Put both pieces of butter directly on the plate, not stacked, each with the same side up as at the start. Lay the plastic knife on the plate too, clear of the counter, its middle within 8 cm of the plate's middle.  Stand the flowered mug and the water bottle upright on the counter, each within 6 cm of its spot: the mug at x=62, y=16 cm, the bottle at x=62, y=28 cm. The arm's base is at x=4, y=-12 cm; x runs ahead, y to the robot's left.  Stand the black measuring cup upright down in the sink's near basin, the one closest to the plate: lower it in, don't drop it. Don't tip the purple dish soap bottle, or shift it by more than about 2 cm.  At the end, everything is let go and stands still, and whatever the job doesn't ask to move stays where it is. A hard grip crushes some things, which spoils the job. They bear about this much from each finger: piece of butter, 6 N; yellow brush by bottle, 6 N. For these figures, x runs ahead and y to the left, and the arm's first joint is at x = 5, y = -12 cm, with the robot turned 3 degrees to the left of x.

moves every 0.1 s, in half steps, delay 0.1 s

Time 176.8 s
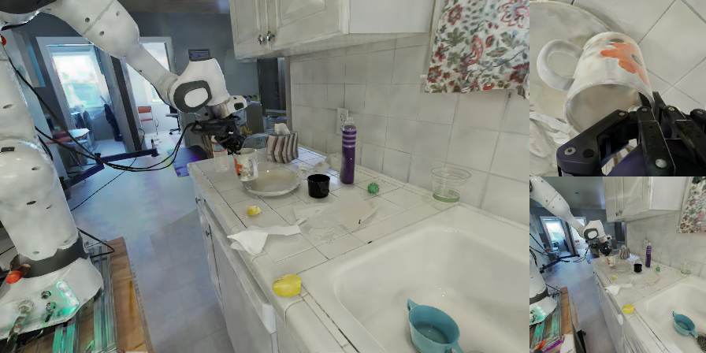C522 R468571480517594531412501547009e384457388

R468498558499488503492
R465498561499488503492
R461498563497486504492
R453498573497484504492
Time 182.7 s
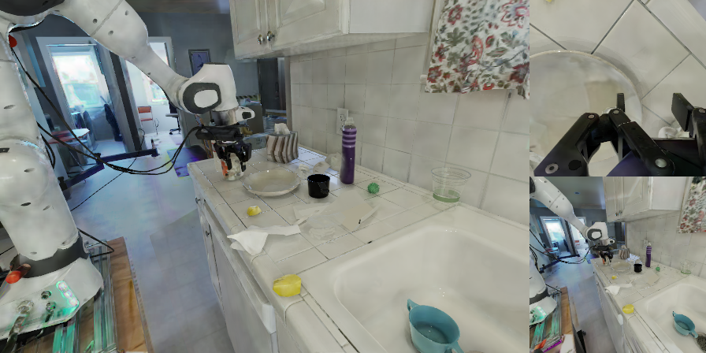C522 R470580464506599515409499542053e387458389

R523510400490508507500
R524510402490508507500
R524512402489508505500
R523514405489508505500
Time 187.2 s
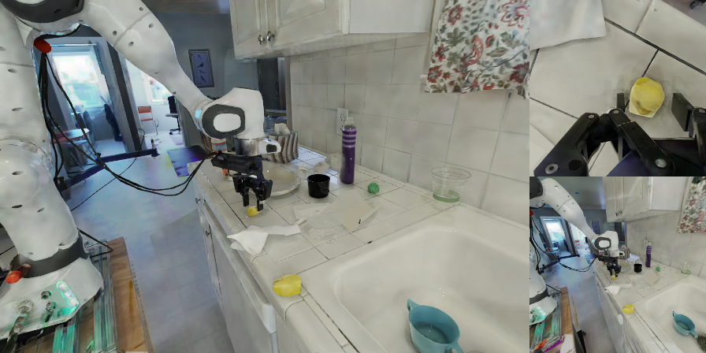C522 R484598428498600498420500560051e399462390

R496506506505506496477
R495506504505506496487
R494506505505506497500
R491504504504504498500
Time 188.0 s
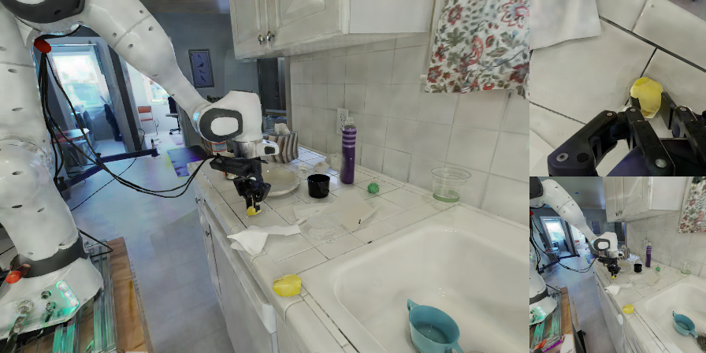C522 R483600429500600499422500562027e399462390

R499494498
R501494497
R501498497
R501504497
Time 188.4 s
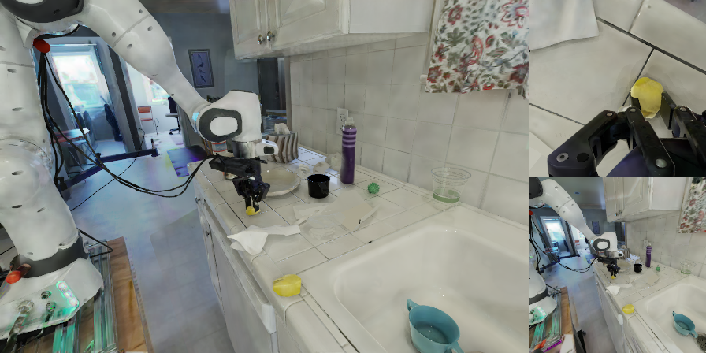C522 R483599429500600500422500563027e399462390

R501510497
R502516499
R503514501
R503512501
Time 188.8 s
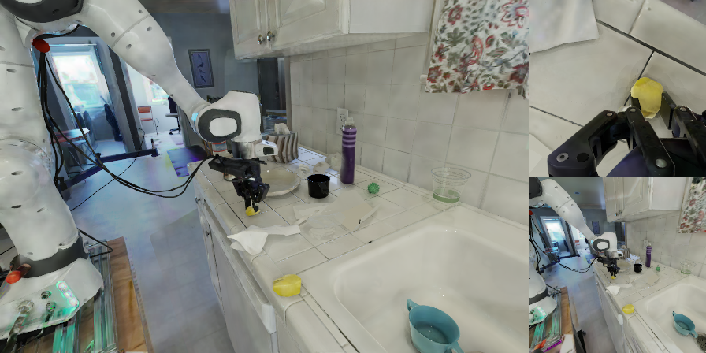C522 R482600428500600500422500563027e399462390

R504510500
R504510500
R504510500
R504510500
R504510500
R504510500
R504510500
R504508500
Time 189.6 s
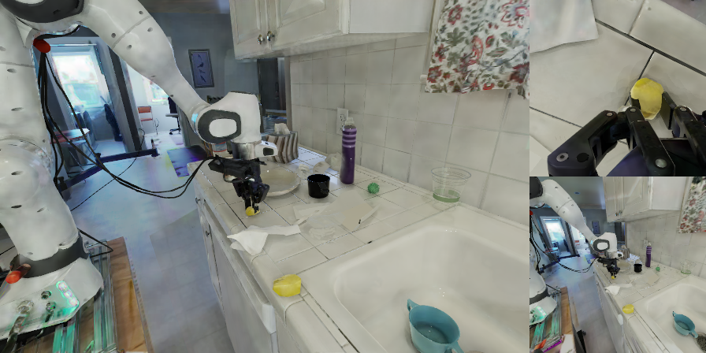C522 R482600428500600500422500563027e399462390

R504506500
R504506500
R504492500
R504478500
R504440500
R504402500
R500406500
R496420495
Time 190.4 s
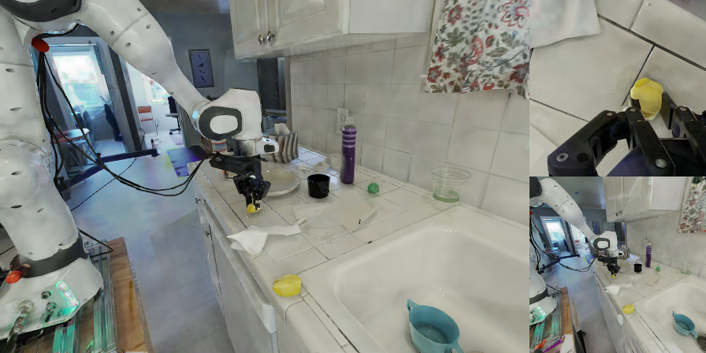C522 R484595430501600501422500563027e398461389

R491446491
R490468489
R490478489
R490480489
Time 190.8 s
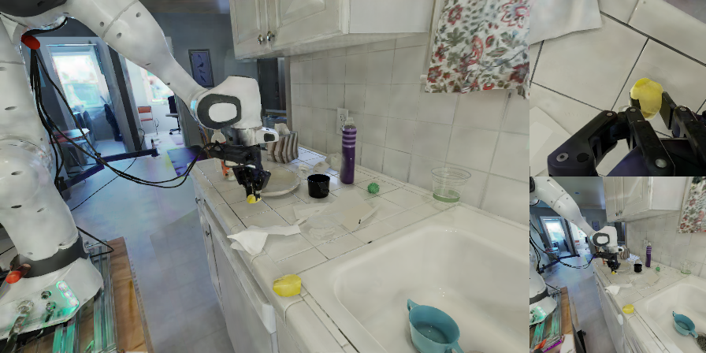C522 R484591430501600501422500563027e394460387

R495480489
R498482492
R500486496
R501494497
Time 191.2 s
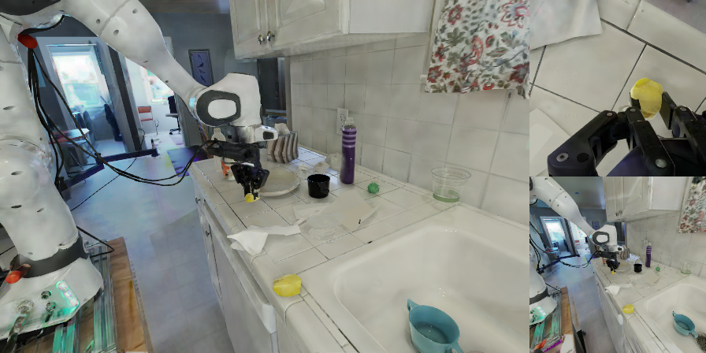C522 R483589429500600500421500562027e393459386

hold
R500504500
R500506500
R501506502
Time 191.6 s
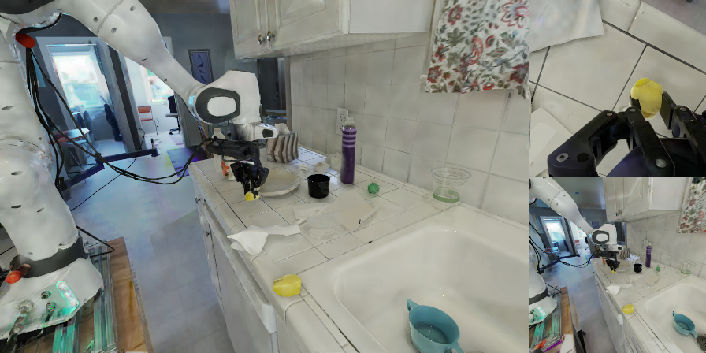C522 R483587428500600500422500562027e393459385

R501506502
R501506502
R501506502
R501504502
R501504502
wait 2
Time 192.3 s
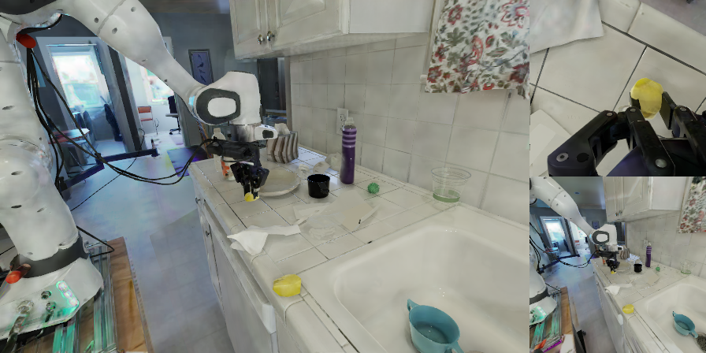C522 R483588428500600499422500562027e393459386

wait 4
R506498531502510499500
R510498562502520499500
R511498579502524499500
R510500595500528500500
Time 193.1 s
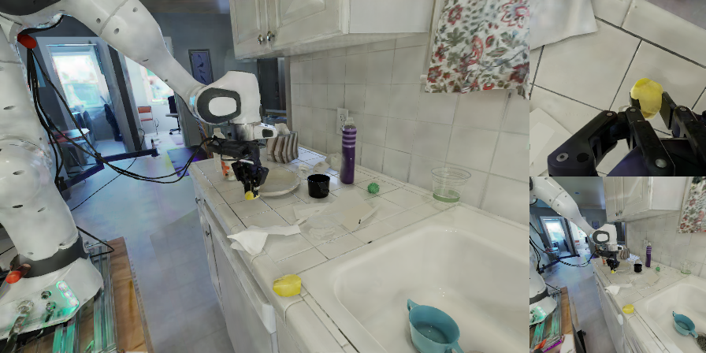C522 R483588432500600500425501567027e394459387

R510502599501530502500
R511504592500528504500
R511502592500530504500
R512502594500532504500
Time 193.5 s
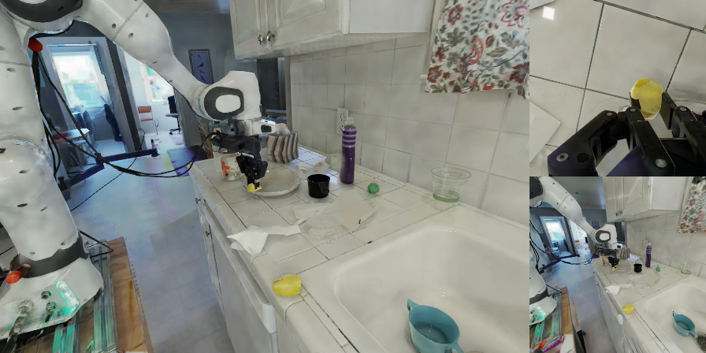C522 R484587446502600500436501577027e396461392

R509502589500530504500
R509502593501530506500
R508502596501532506500
R508502590501530506500
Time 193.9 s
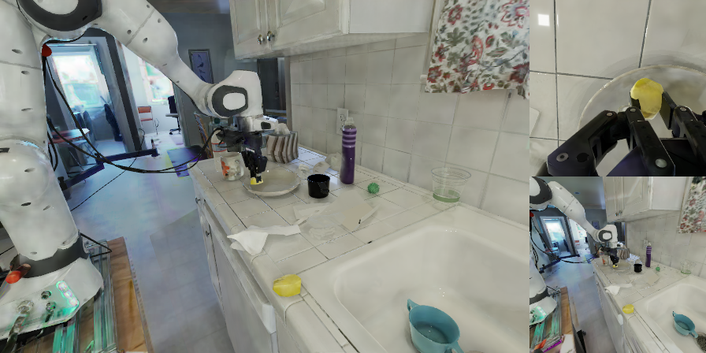C522 R486587459503600500448502585027e400464398

R506520577501524506500
R504534558501518506500
R503542543501514506500
R503542534502512508500
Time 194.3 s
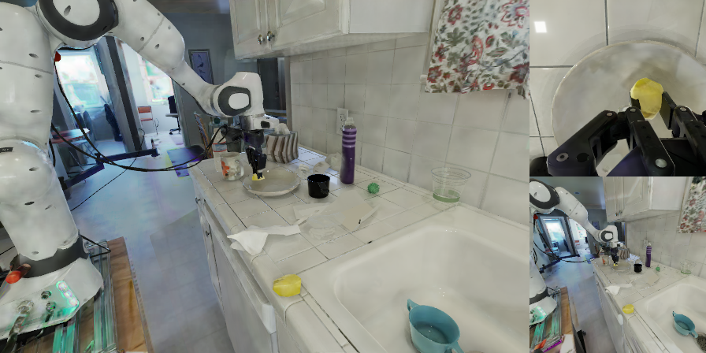C522 R487589469503600499458502591027e403468403

R502528528503508505500
R501524521503506505500
R500520518504504505500
R498520514504504505500
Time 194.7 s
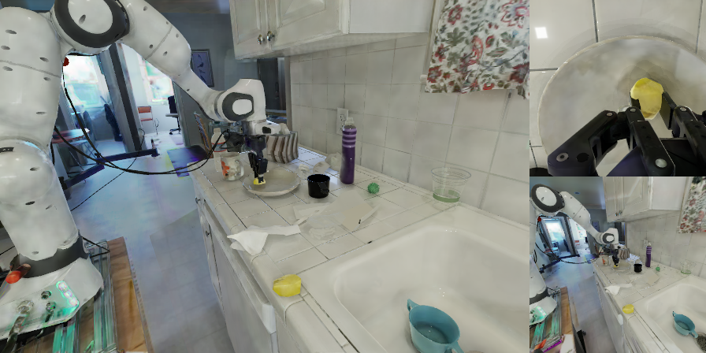C522 R488594471502600498461503592027e406471407

R497522512504502505500
R498522514506502504500
R498522514506502504500
R498520514506502504500
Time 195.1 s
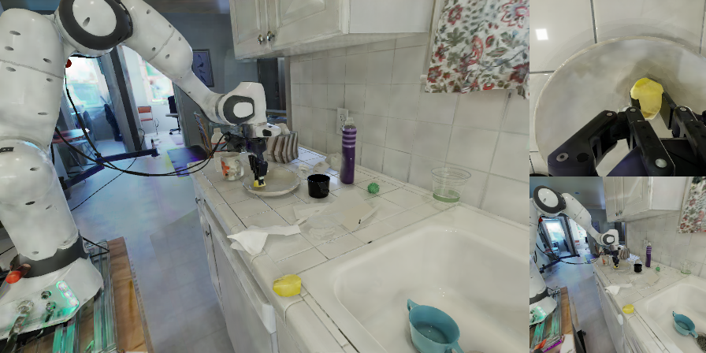C522 R488596471501600497462503592027e407472407

R497516512506502504500
R498510514506502504500
R498506514506502504500
R498504514506502504519
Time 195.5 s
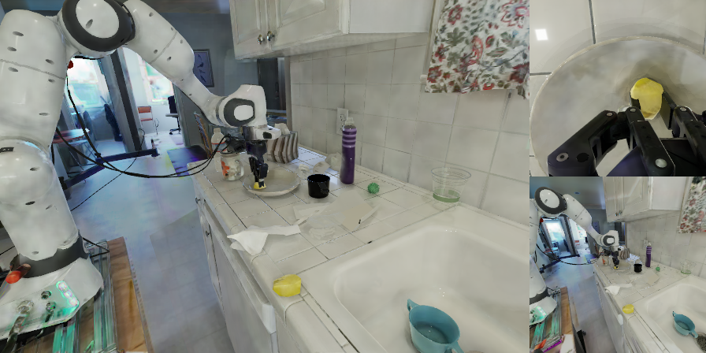C522 R488598471501600497462503592027e407472408

R497504512506502504519
R495504513506502504515
R496506511505500502507
R499504507
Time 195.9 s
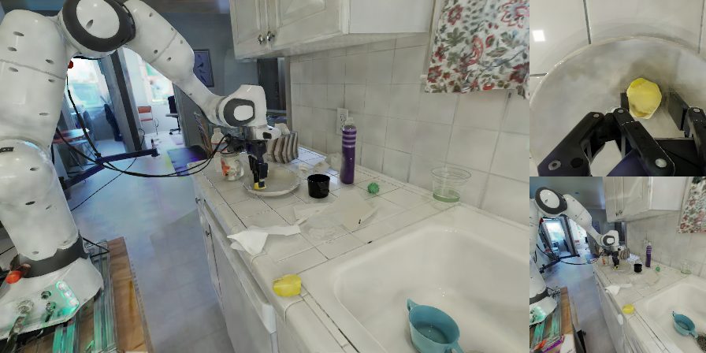C522 R487598472501600499463501593046e407473408

R501504502
hold
hold
hold
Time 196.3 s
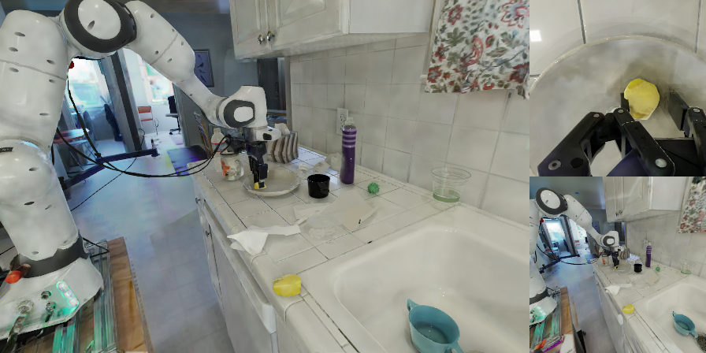C522 R487599473500600500463500593046e408473408

hold
hold
hold
hold
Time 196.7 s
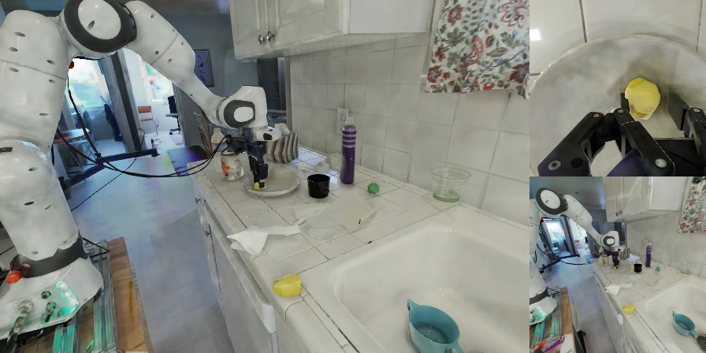C522 R487599473500600500462500593046e408473408

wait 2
R502456486500502500514
R504412471500502500514
R507414441498502501511
R504428412
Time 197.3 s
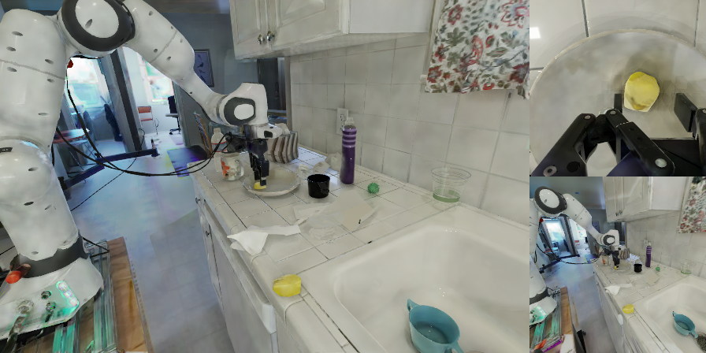C522 R489594473501600501463499593059e407472407

R500456389
R491480402
R485494400495502504500
R484496401
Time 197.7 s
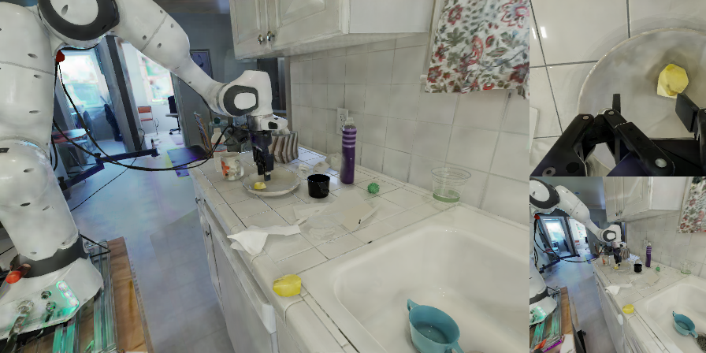C522 R493588461501600501463500593060e405468401

R487494395
R486492411
R488490410500502500500
R489490408
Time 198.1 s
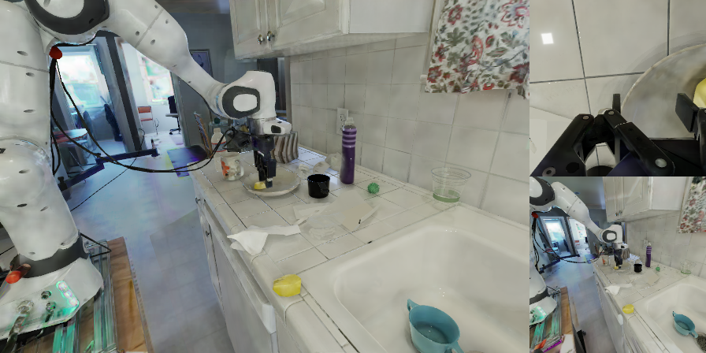C522 R494588448500600499464500593060e404466397

R492490400
R491492416502502499500
R492490413
R491492411502504499500
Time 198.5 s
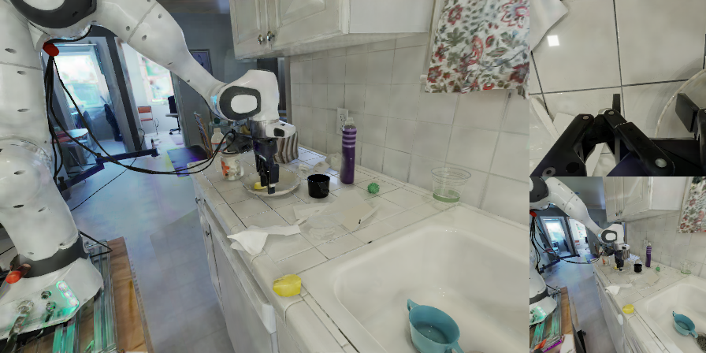C522 R496588435499600499465500594060e402464392

R492492404
R489492421
R490492418
R491492418
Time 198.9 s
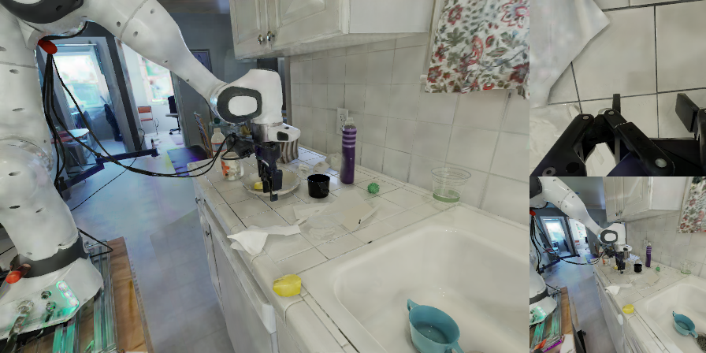C522 R497588423499600499466501594060e401462389

R493492408502502499500
R491492422
R491492420
R492492419
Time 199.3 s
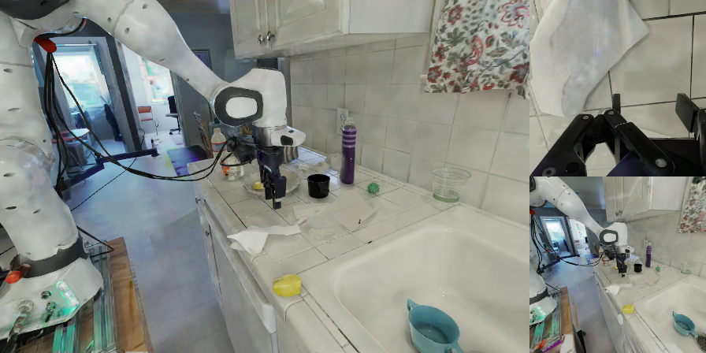C522 R499588409499600499467501594060e401462385

R493492412502502499500
R491492427
R492492424
R493492421502502499500
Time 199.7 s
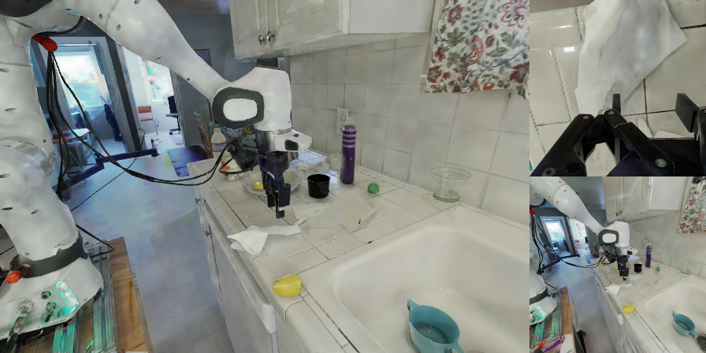C522 R501587397499600499468501595060e401461382

R495494411
R493494426
R492494424502504499500
R494494423
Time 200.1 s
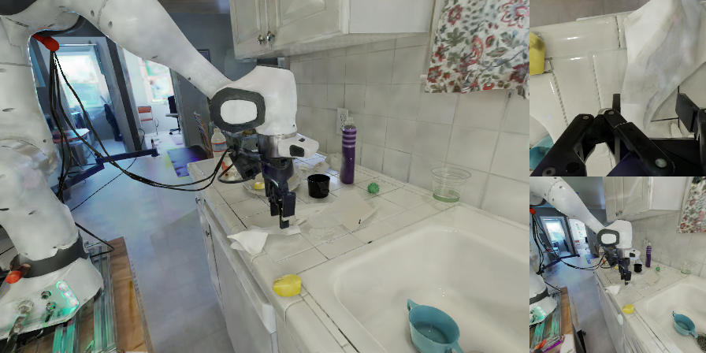C522 R503587385499600499469501595060e401461380

R497494415
R495494429
R498496426
R501496424502502499500
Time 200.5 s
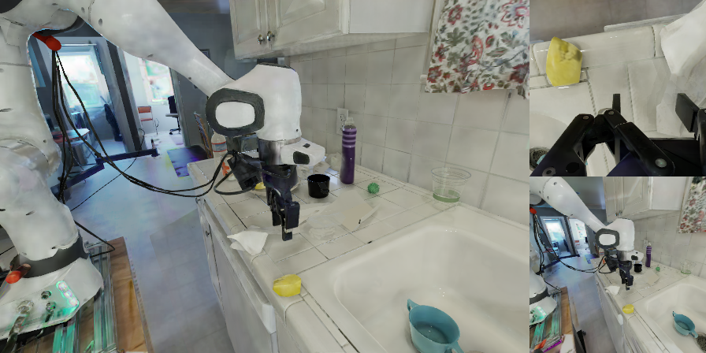C522 R503587374500600499470500595060e401461378

R505496418
R507496428
R510498433
R511500444498502501500
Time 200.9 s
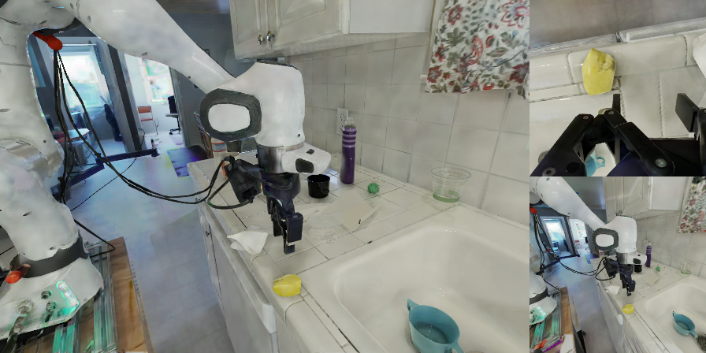C522 R504586362500600500470500596060e402461375

R511500453
R509502458
R507502463
R505500469
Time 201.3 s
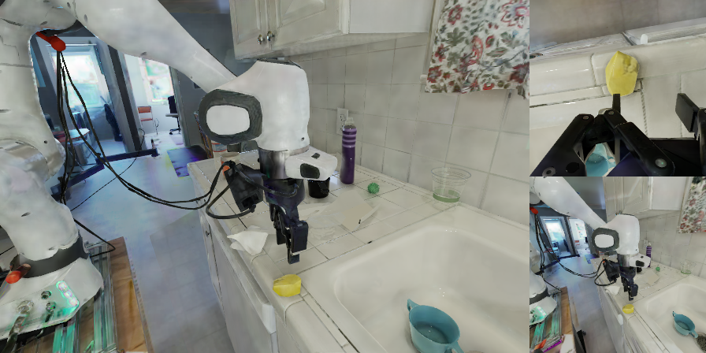C522 R505586355501600500471501596060e403462374

R505500473
R502500477
R502500477
R500500478
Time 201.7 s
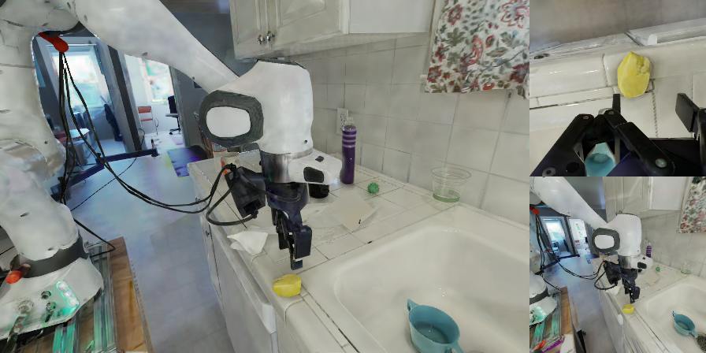C522 R506586352501600499471501596060e404462374

R499498480
R500498487
R498498492
R497498495
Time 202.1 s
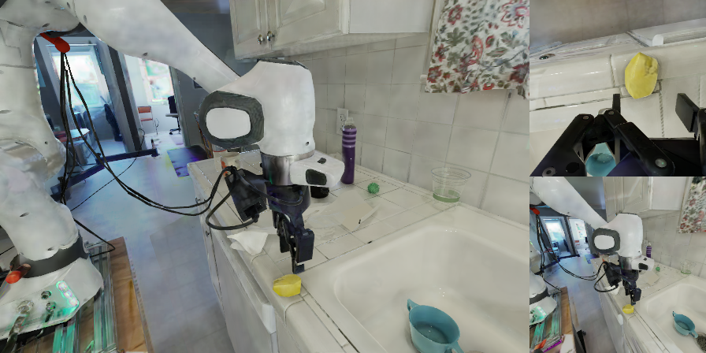C522 R506586350501600499471501596060e405463374

R496498495
R496498495
R496498497
hold
hold
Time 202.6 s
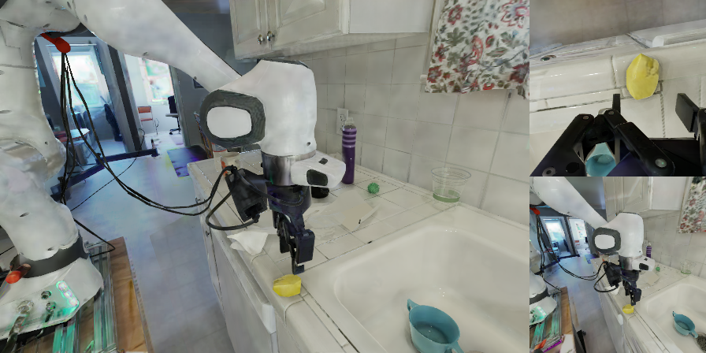C522 R506586349500600499471501596060e405463373

hold
hold
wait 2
R487516506500510500500
R477532511500516500500
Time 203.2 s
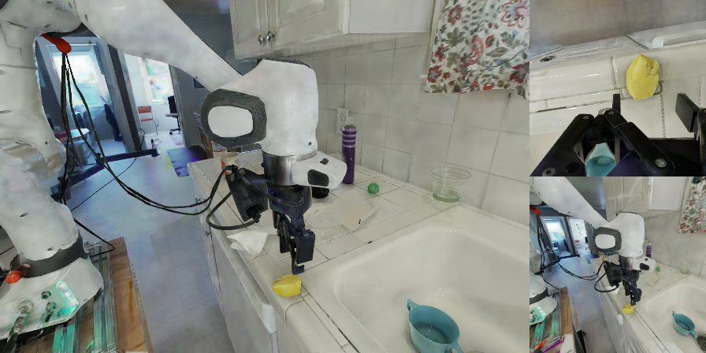C522 R506586349500600500471500596060e406463374

R476550509500516500500
R481558507499512498500
R490556503498508496500
R496548502497506495500
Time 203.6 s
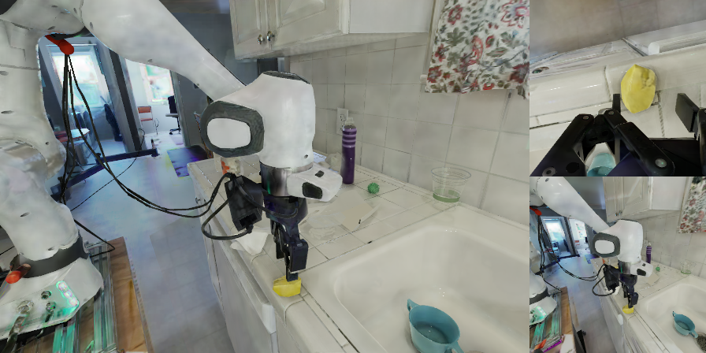C522 R503592350498600501476499597060e407464374

R499538503497506495500
R500530504499504494500
R498524505499504494500
R498518505499502494500
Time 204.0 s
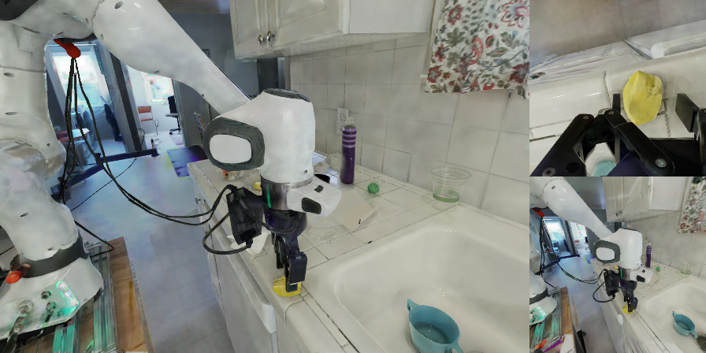C522 R503597350497600500477499597060e410466375

R497512504
R497508504499502494473
R497504504499502494473
R497504504499502494477
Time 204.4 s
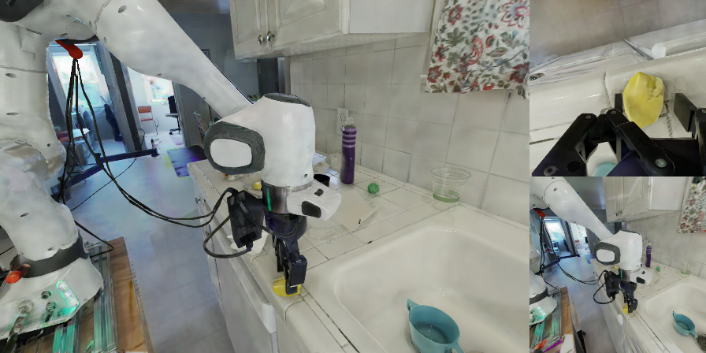C522 R504599350498600500478500597052e411466375

R495504504500502496486
R495500504
R495498503
R495496503
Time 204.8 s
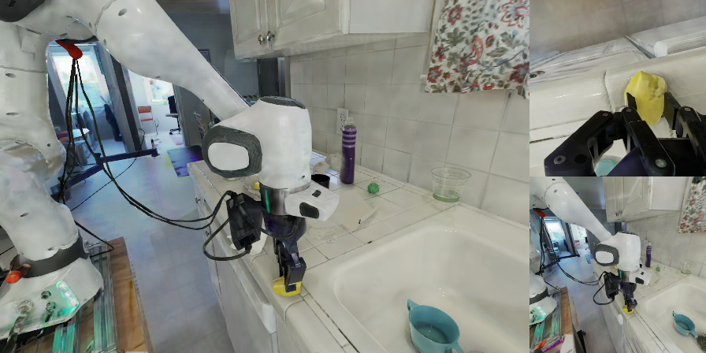C522 R504600350500600499478501597033e411466375

R495496503
R496496502
R498496501
R500496500
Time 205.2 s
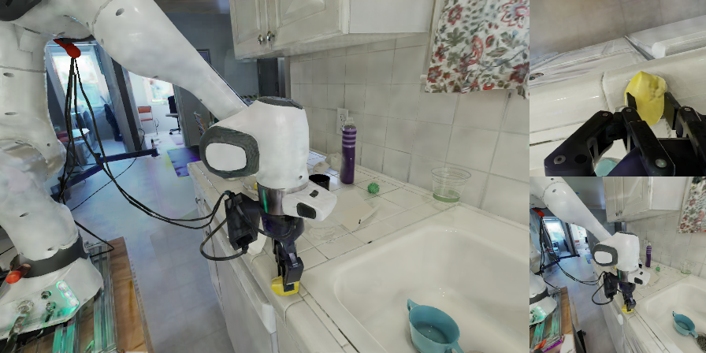C522 R503599350500600500478500598033e410466375

R502496499
R502502499
R501508497
R501514497
R502518499
R504516498
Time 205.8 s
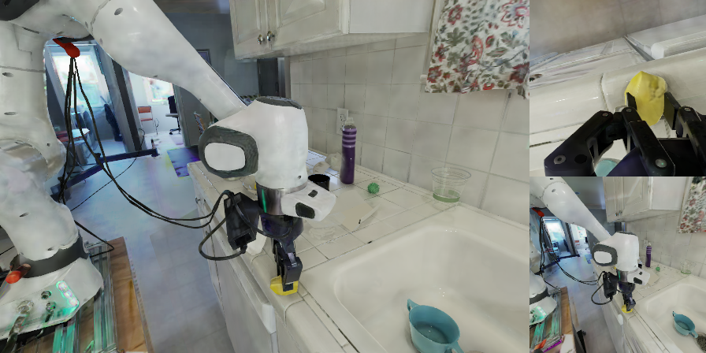C522 R503599351500600500479500598033e410465375

R504514498
R504514498
R504514498
R504514498
R504514498
R504514498
R504512498
